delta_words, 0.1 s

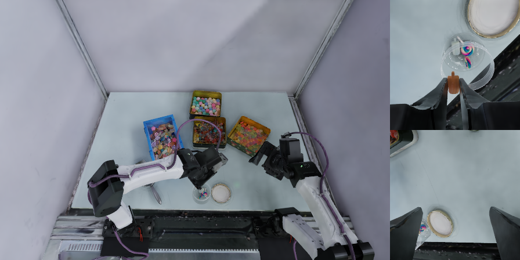R 269 816 380, -19 79 59, 83 45 -34, 84. L 17 847 316, 27 94 20, 62 -1 -79, 13. Camera 951, 0 83 56, 100 0 0

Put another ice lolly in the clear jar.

R right 0 L right 9 up 1 near 7 tipaway 1 ccw 2 close 13
